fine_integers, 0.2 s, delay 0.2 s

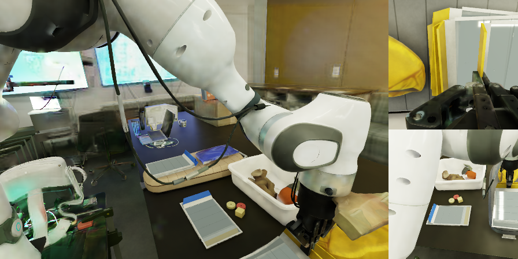R 642 -228 143, -3 5 -100, -100 2 4, 4. Camera 299 -452 546, 34 89 -29, 92 -38 -7
64152,-22786,14297,-21902,22406,883,352

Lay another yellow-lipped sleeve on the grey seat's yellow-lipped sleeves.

66812,-23645,12171,-21861,22656,15,18
